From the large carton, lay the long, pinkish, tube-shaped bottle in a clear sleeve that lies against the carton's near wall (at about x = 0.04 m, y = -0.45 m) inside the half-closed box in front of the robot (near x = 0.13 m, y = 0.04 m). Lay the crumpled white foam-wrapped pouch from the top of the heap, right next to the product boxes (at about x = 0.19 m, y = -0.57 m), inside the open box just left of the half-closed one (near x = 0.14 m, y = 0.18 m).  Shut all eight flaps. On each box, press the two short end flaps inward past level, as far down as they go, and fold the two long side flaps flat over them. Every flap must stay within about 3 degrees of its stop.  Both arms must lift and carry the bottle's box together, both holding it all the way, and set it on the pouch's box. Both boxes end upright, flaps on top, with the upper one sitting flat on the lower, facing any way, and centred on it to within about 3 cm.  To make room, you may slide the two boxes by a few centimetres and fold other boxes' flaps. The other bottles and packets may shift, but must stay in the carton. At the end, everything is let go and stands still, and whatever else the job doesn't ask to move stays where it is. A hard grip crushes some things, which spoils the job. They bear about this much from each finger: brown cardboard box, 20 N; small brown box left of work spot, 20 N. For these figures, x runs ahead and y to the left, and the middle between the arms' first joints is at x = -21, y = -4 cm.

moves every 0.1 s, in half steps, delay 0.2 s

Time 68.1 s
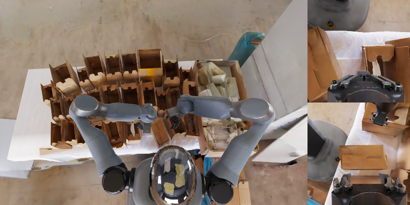C567 R525805334476597490461500592067e608678309 L480825329483599497402483495000e413701319

L451498486501500484500
L445502485503500480500
L451516484501498484500
L463528484501498486500
L477536489500500492500
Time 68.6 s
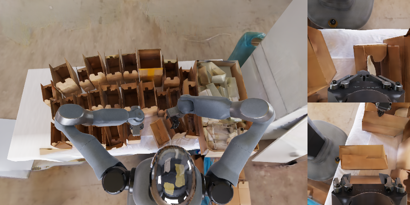C567 R525805334476597490461500592067e608678309 L468828328497600500400497494000e400703308

L485538487
L496522496
L496508498
L494482496500500502500
L488458493498500506500
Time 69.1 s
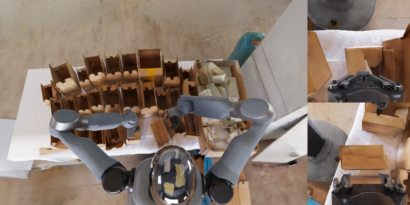C567 R525805334476597490461500592067e608678309 L466833326500600500400500494000e395704302

L483436487498500508500
L481426485500500508500
L465434470498500510500
L450446458499502512500
L454464458497500512500
